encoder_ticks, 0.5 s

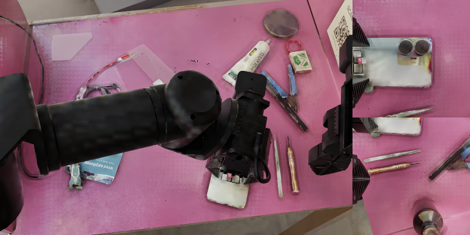R joints -92 -71 103 -128 -165 11 -76, 335 -235 113, 0 -1 -100, -29 -96 0, 0. L joints -82 8 -102 -82 159 32 72, 366 -97 24, -1 1 -100, -37 -93 0, 48. Camera 154 41 773, 42 -5 -91, -13 -99 0
1005,1237,3224,588,172,2178,1181,0,1116,2143,889,1116,3852,2416,2868,48

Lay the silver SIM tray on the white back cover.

1005,1237,3224,588,172,2178,1181,0,1104,2150,899,1096,3870,2411,2886,50
